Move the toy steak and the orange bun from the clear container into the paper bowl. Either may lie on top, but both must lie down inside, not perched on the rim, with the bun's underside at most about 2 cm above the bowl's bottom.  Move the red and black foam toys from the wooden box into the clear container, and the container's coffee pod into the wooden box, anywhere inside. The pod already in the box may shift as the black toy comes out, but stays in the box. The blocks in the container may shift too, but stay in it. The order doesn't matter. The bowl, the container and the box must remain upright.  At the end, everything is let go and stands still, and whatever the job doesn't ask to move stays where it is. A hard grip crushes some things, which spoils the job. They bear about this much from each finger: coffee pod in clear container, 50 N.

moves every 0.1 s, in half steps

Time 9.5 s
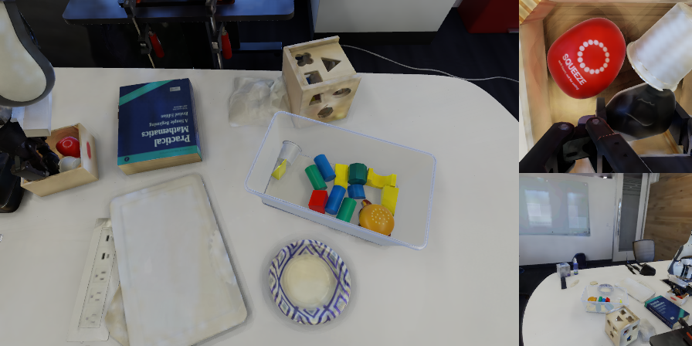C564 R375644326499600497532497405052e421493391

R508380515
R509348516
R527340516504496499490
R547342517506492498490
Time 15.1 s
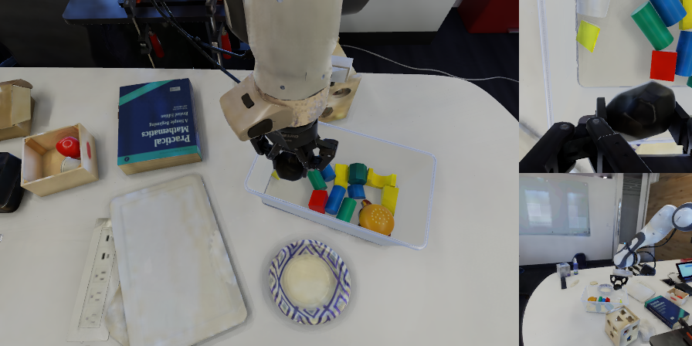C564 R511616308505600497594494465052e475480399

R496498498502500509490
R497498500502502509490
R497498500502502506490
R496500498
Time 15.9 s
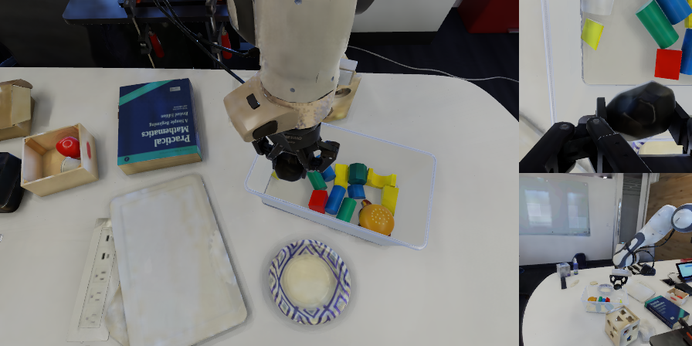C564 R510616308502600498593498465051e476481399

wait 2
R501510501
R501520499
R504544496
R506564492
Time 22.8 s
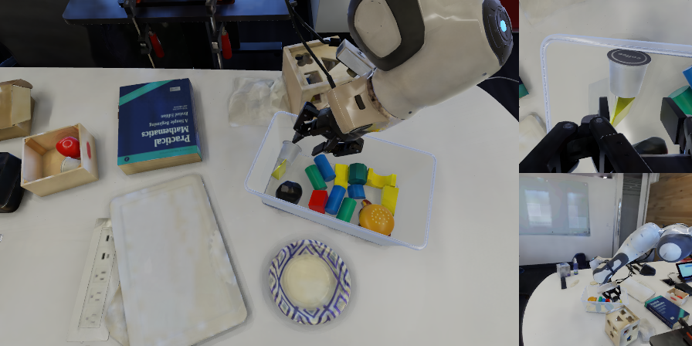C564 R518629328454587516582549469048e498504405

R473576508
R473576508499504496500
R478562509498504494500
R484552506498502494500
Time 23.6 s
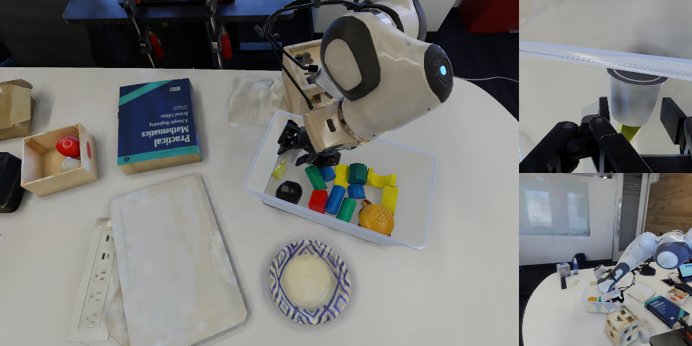C564 R512642330453587516581550469048e498511403

R501516504499502493500
R501516504498502491500
R501514504498502491500
R501512507499502493500
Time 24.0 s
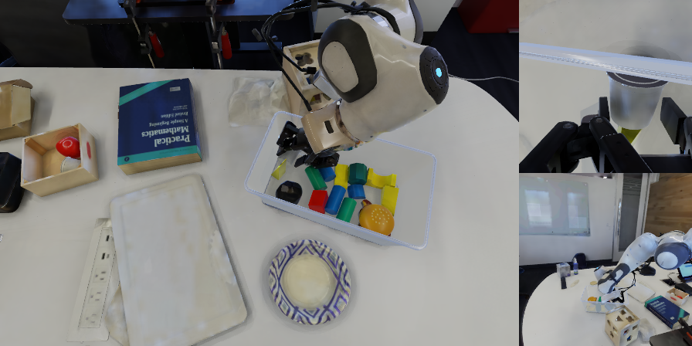C564 R511644330453587516581550469048e498511403

R501508507499502493500
R502506509499502493500
R502506509499502493500
R501506510499502493500
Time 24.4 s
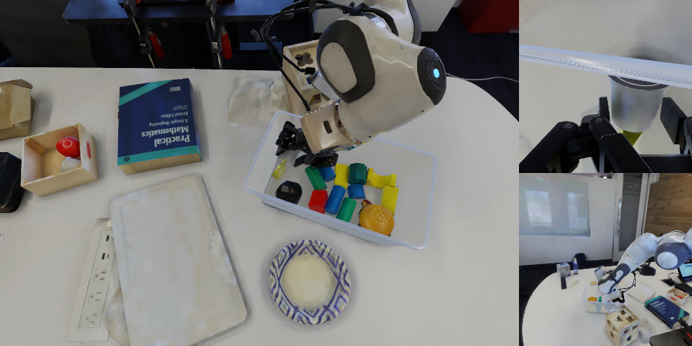C564 R511644331453587516581550469048e498511403

R502504509499502493460
R504504510499502493460
R504502510499502493460
R504502510499502493460
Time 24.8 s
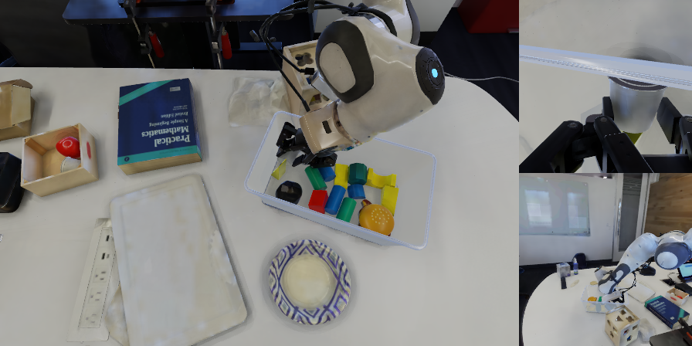C564 R511644331453587516581549469042e497511403

R504502510499502493460
R504502510500502494460
R504502510
R502502509
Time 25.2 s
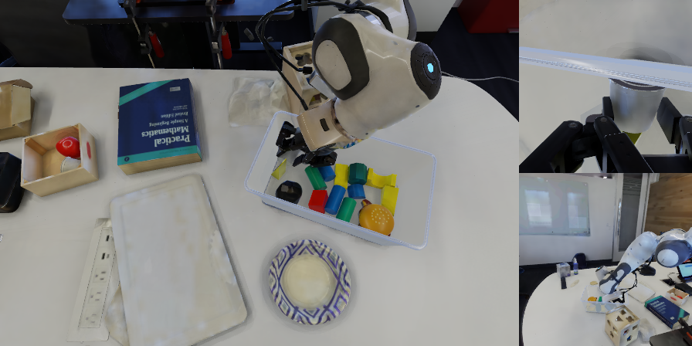C564 R511644331455588515582547469042e497509403

R504490507
R505476506
R508448501
R511422498
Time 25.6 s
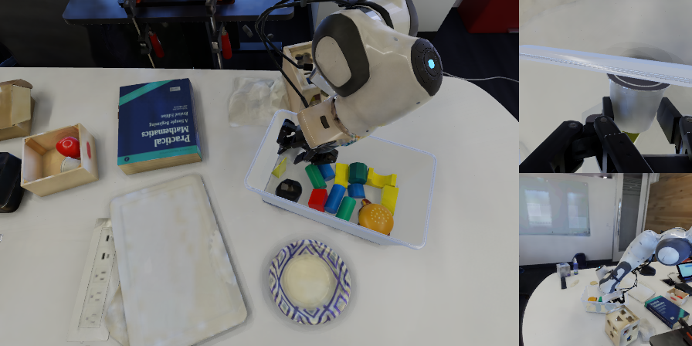C564 R512643332456589515583546468042e497506403

R509382495
R503352500
R494338505
R485336508502500506490
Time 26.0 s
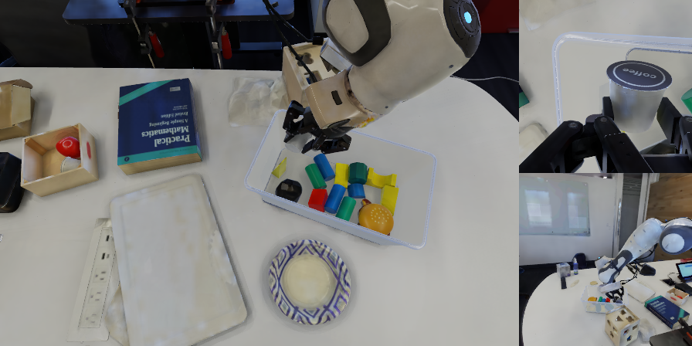C564 R515626330459590516583544466042e495495405

R454368509500502506490
R425400505497504505490
R401436505496506504490
R390460499491508502490
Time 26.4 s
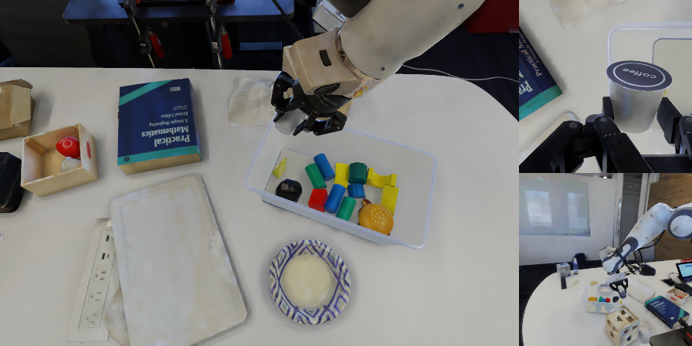C564 R507612331460590516581543461042e492482408

R390474496492508499490
R390478493490510498490
R393480491490510498490
R397478490489510496490
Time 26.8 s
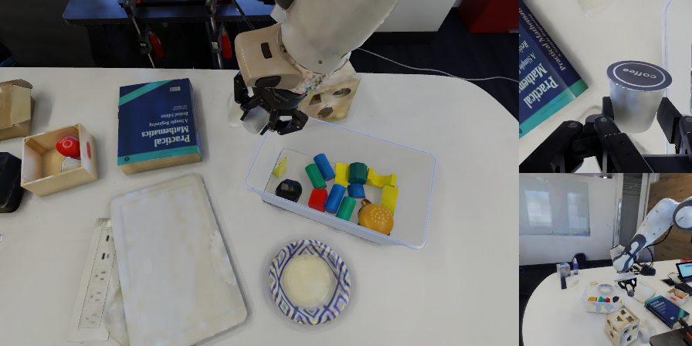C564 R491612331463592515579540453042e487475409

R399478488489510496490
R400478487489510496490
R402478486490512495490
R402478486490512495490
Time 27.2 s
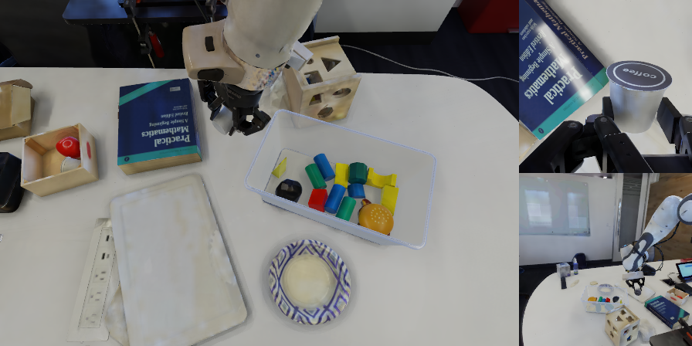C564 R477612331466593513576535445042e481470409

R402480483490512495490
R402480483491512492490
R403482484491510492490
R405482483491510492490
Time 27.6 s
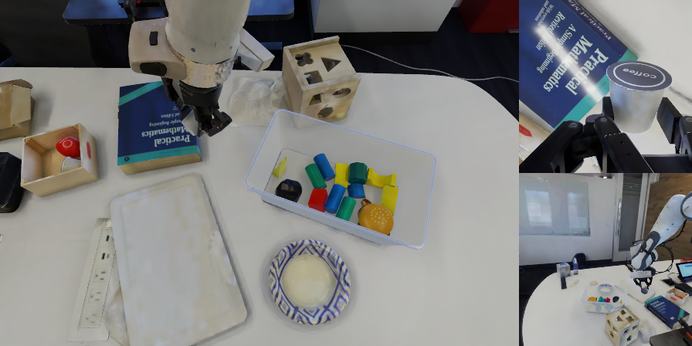C564 R462612331470595511572530438042e475467408

R403480481491512492490
R405480480492512491490
R405480480493512493490
R404482479493512493490
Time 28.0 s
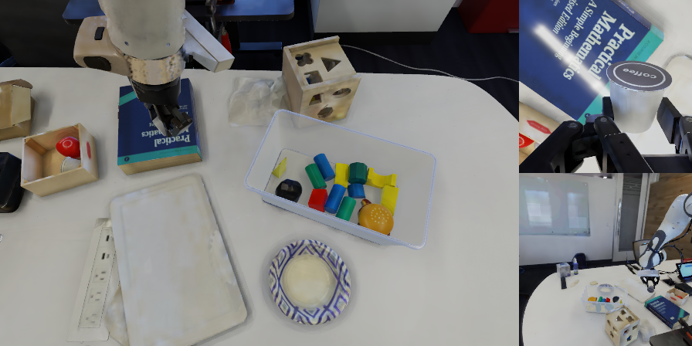C564 R448611331475596510567525430042e468465407

R402482477493510493490
R402484477491510492490
R402484477491510492490
R401484478492512491490
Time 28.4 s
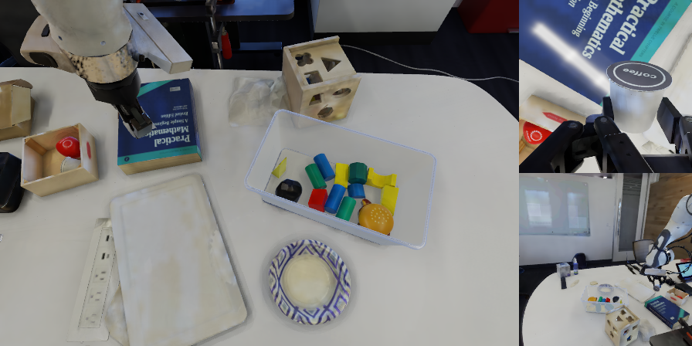C564 R434612330479597508562520424042e461464406

R401482478493512493490
R401482476493512493490
R402484474493510493490
R404486473492510491490
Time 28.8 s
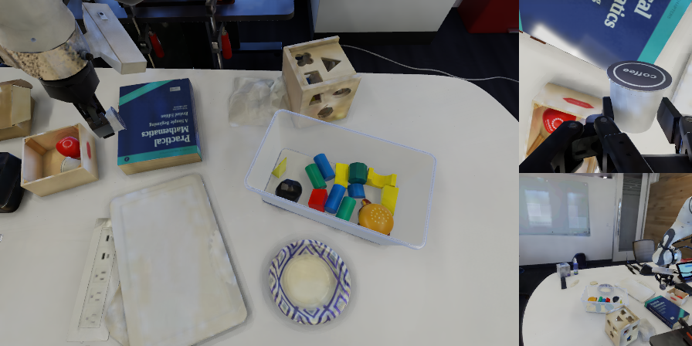C564 R419611330483598507556515418042e454464405

R405486472492510491490
R404488470492510491490
R403486466492510491490
R403486463492510491490
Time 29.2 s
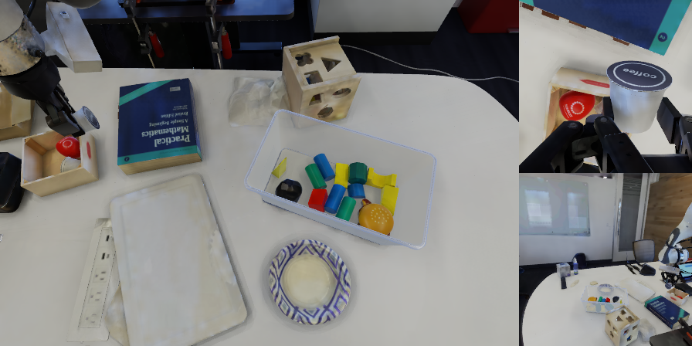C564 R405611331488599505549510413042e446464404

R400488460493510493490
R399492461495510491490
R397500463495510491490
R397508465496510490490
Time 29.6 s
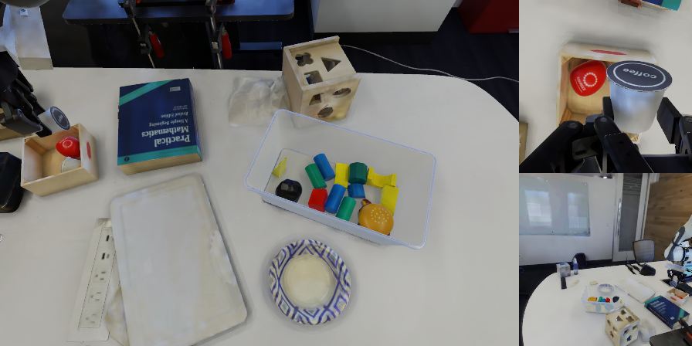C564 R391609330492600501542505409042e438465404

R397522465499510490490
R400532466499510490490
R412546463501508492490
R426552464501506492490
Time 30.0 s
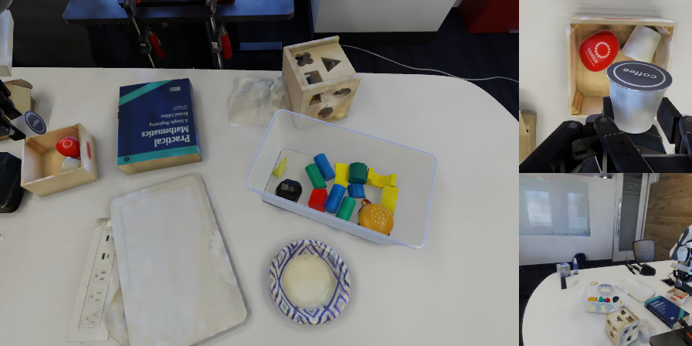C564 R378612330495600500534501406042e430469402

R440552465502502493490
R455550465502500493490
R467546465
R475540466502496496490
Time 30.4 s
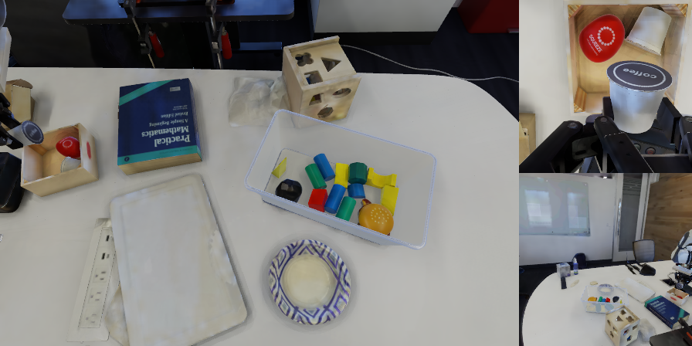C564 R373619329497600500531501405042e426474399

R478534469502494496490
R479528470500494497490
R478522472500494497490
R478522472
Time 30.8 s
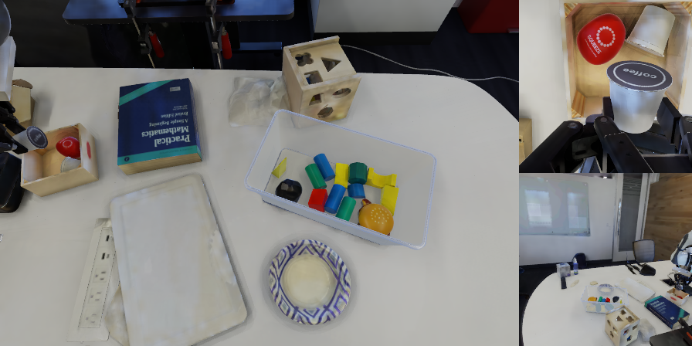C564 R373622329498600500531501405042e425477397

R478522472
R480522472
R480518472
R480514472
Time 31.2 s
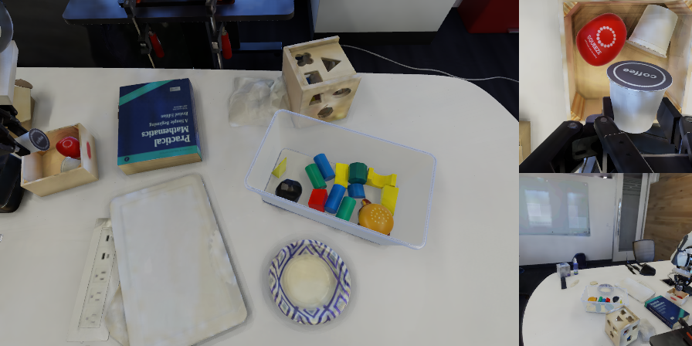C564 R373624329499600500530501405042e424479397

R480510472
R480508472
R479508473
R482506473
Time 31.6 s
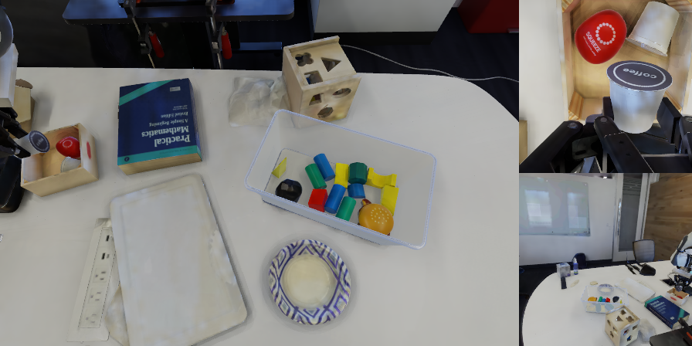C564 R372626328499600500532501405042e424480396

R484500476
R490494480
R494490484
R498490491
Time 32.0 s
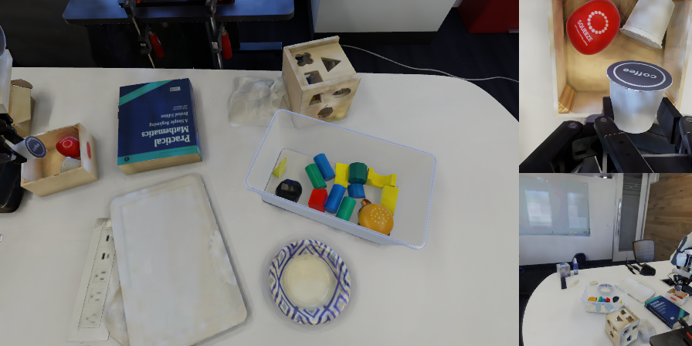C564 R370626325499600500533500406042e423482395

R500492500
R501496504
R502498506
R502498506
R502498506
R504498504
R504498504
R504498504
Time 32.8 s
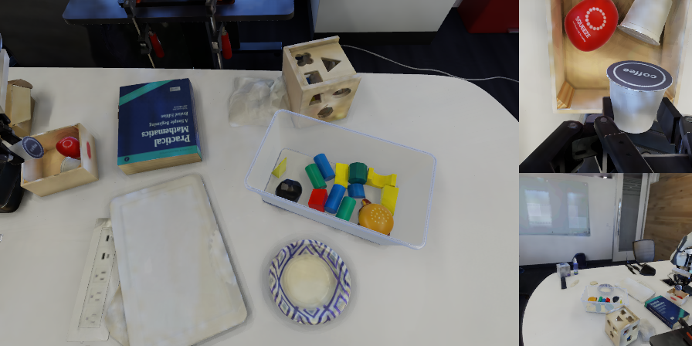C564 R370626325499600500533500406042e423482395

R504498504
R504498504
R503498503
hold
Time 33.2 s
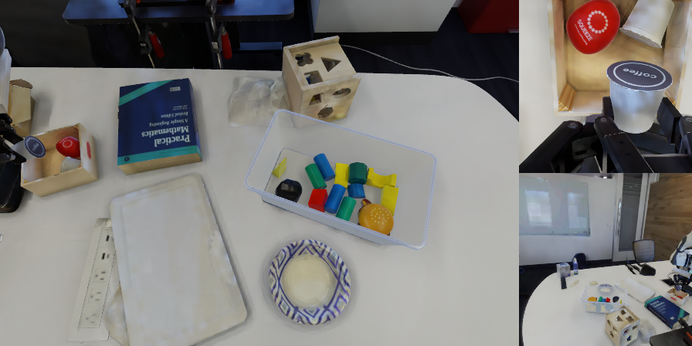C564 R370626325499600500533501406042e423483395

R500496500
R500496500
R500496500
R498508494
R496520490
R495548488
R495576488
R494592487
R490598480
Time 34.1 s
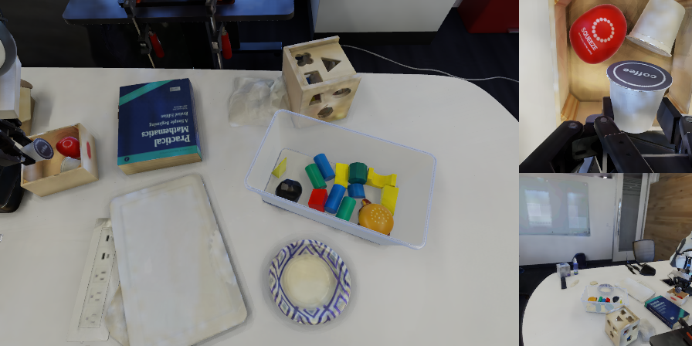C564 R371632327499600502533502406042e423486393

R487586477
R485572474
R485556474
R485544474
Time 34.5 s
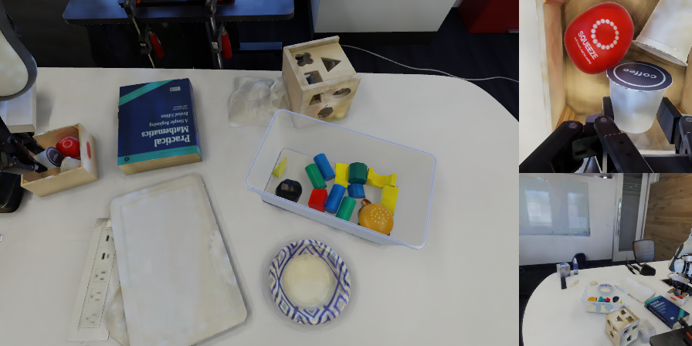C564 R371640327499600503533503406042e422492391

R486538475
R487536477
R490532480
R493530483
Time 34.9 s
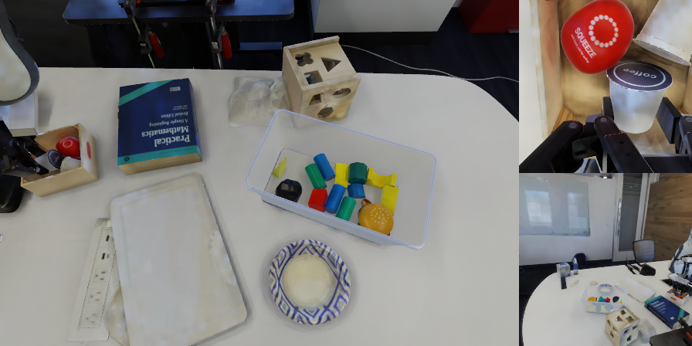C564 R371642327499600502533503406042e422494391

R494526484
R494524487
R494522487494500500514
R494522487494500500510
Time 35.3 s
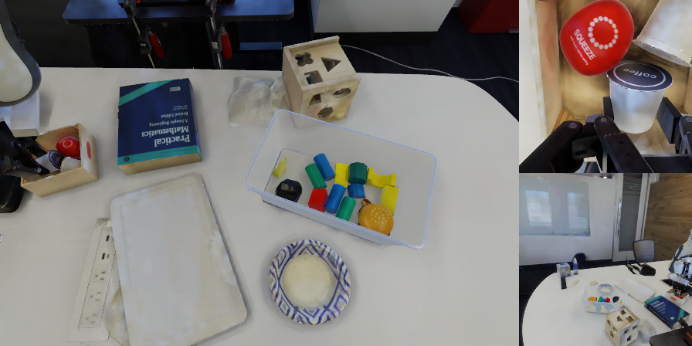C564 R371642326499600502533503406045e422494391

R494522487494500500510
R494522487
R492522488
R494520490
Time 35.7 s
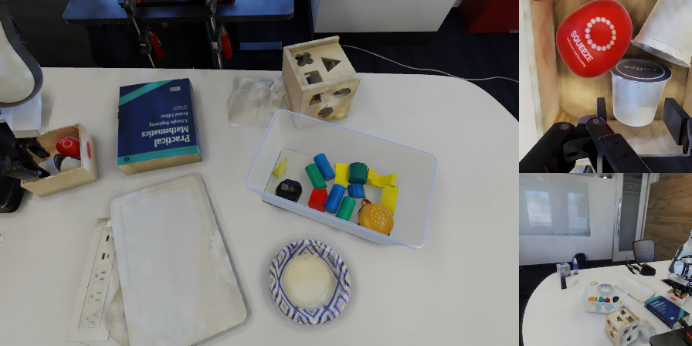C564 R371643326499600501532501405052e421495391

R495502494
R499482499
R503446500
R506416500
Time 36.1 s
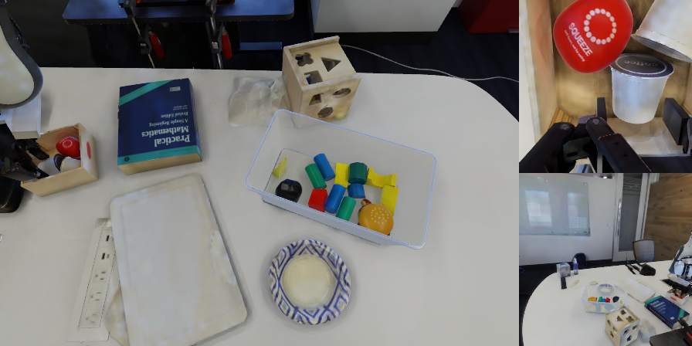C564 R370643325498600499533500405052e420495391

R508406506503484497500
R513406518506468495500
R519424534509454492500
R522442542510448491500
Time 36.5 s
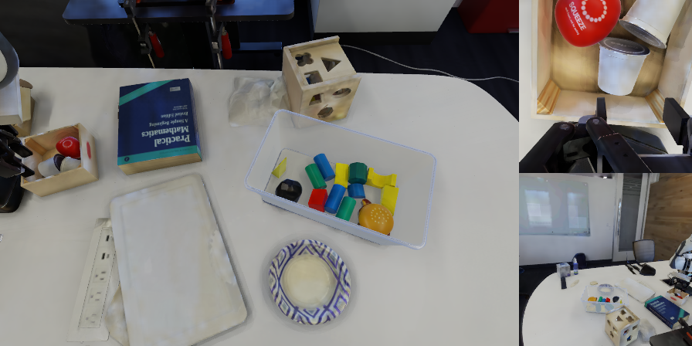C564 R370633322500600497546498411052e420489393

R524456548509444489500
R525464547509442489500
R525468547508442488500
R527468546508442488500
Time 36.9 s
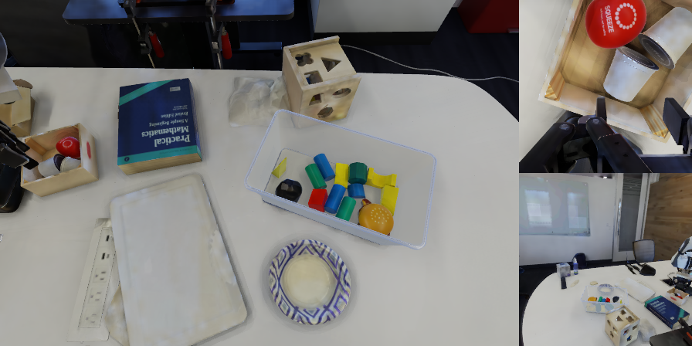C564 R371631325504600498569496427052e416486396

R527468546506442489500
R526468544506442489500
R526468544506440489506
R526470544505440488506
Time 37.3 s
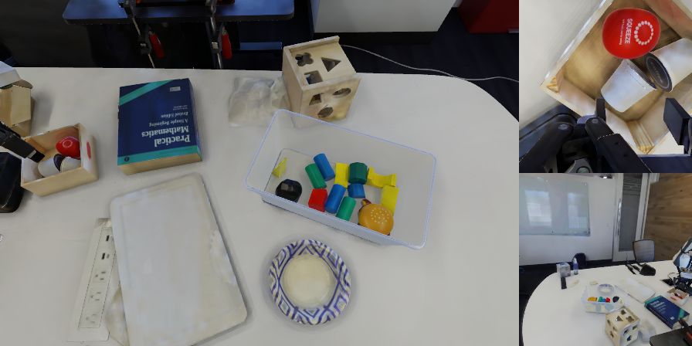C564 R373630327509600499586492450055e413484398

R526470544505440488505
R524472545504442489500
R524472545504442489500
R524472545504440489500
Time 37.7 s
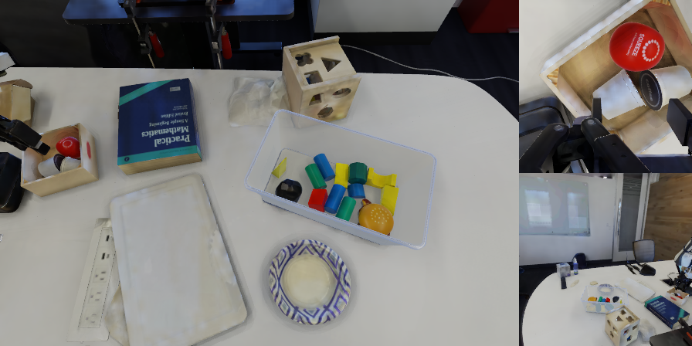C564 R375630329515599501596486476058e409483401

R525472547502440490500
R523472547502440490500
R524474548501442489500
R523474550501442489500
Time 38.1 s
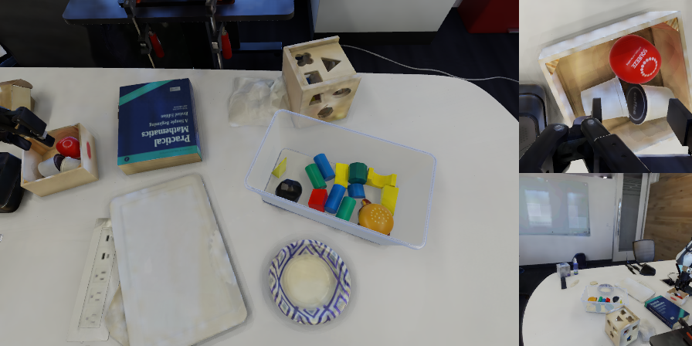C564 R377629332520598502598480505058e405482404

R521474548501444489500
R520474547501446492500
R519474542502458493500
R516476539504468496500
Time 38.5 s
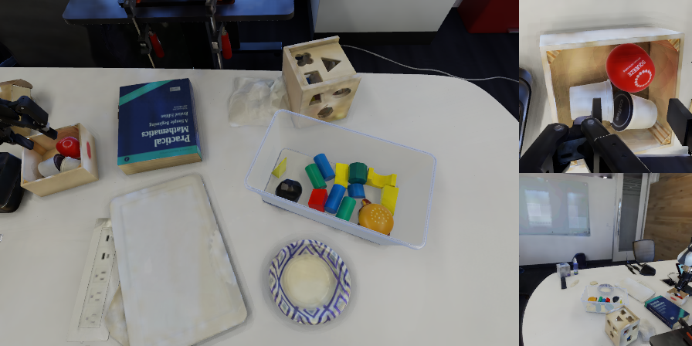C564 R378628334524597503593476527058e402482406

R513478536506478498500
R512478535507486499500
R511478533508490501500
R511478533510492502500
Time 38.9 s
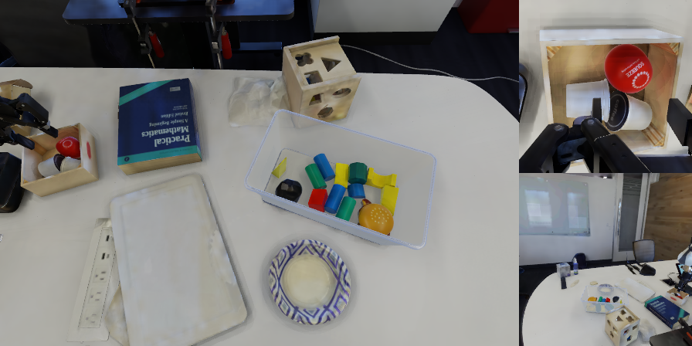C564 R379628334525597503591476533058e402481406

R511478533510492502500
R508480527508496501500
R506484519
R502492511
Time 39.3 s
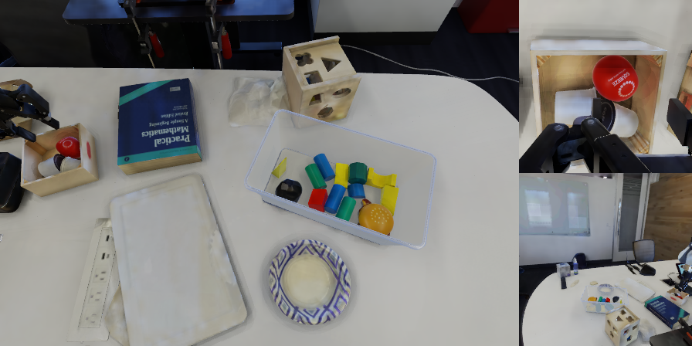C564 R380625338525597507590474535058e403479407

R500500506
R499504501
R496506498
R495506497
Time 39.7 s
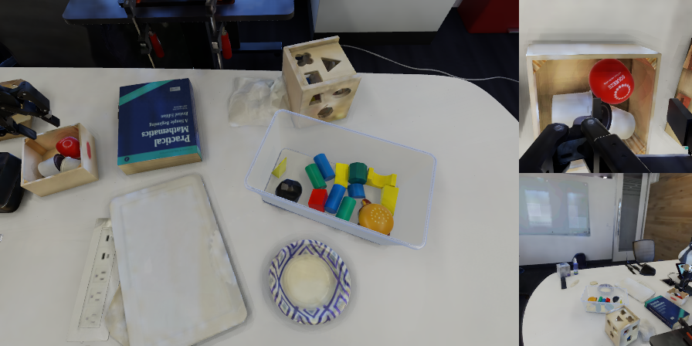C564 R380625339524597508591474534058e403478408

R496506496
R496506496
R498504494
R498504494
R498504494
R498504494
R498504494
R498504494
R498504494
R499506496
R500504497
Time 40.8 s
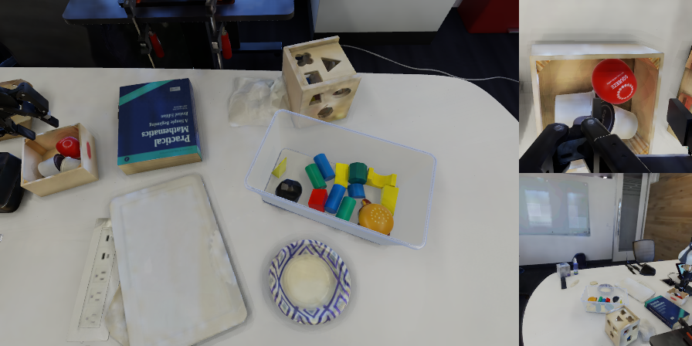C564 R380625338524597508591475533058e403478408

hold
hold
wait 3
R502512496
R501524492502500496500
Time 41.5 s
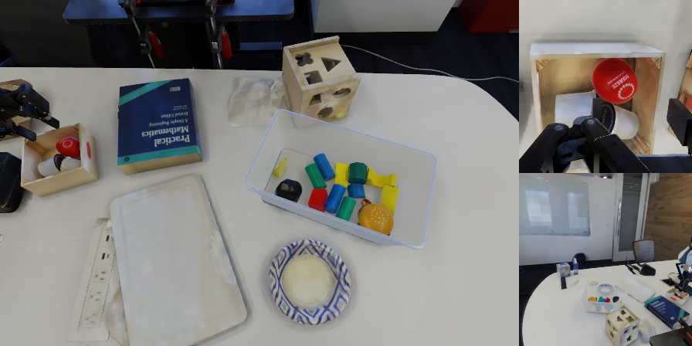C564 R380626338524597508591474534058e402479407

R503550492502500493500
R506572495504500489500
R509580498502500490500
R509576498501500492500
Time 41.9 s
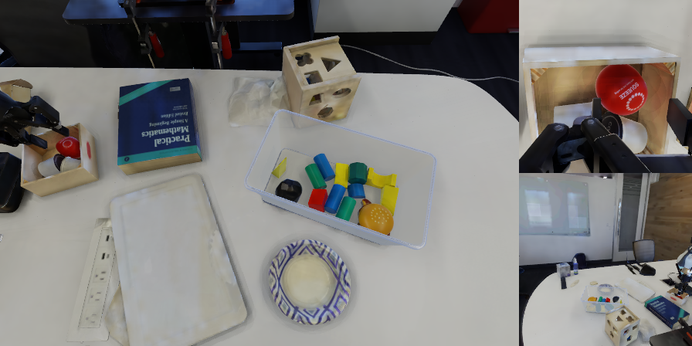C564 R381635338527596510590471532058e401486405

R506564495
R503550492
R501536489
R501528489
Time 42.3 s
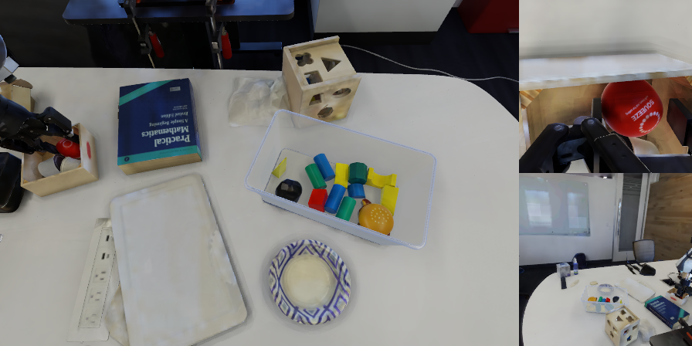C564 R382642339529595511590469531058e399492403

R501520489
R501516489
R499512490
R499512490
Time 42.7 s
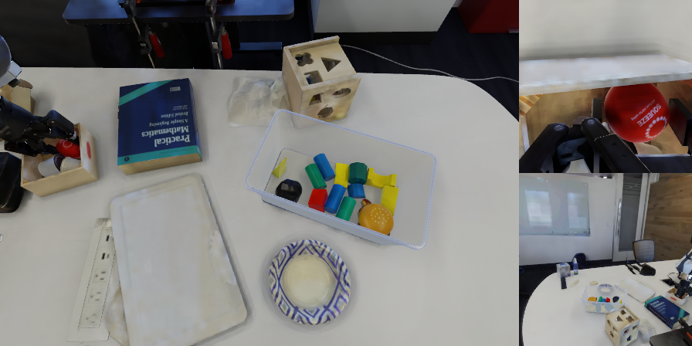C564 R382645339529595511590469531058e399494402

R501510492
R502508493
R500506494
R502504496
